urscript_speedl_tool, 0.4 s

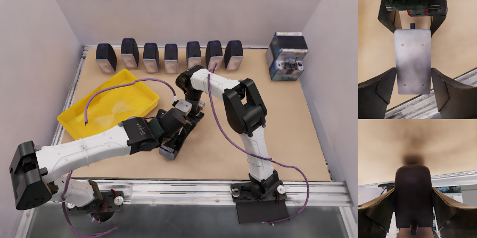R 0 781 367, -23 87 -45, 88 -2 -48, 61. L -32 696 308, 30 77 56, 87 2 -49, 60. Camera 842, -1 88 47, 100 1 0

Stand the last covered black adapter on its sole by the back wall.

speedl(in_tool([0.000, 0.000, 0.000, 0.00, 0.00, 0.00]), a=5) # right
rq_move(139) # right
speedl(in_tool([-0.008, -0.002, 0.004, 0.00, 0.00, 0.00]), a=5) # left
rq_move(138) # left
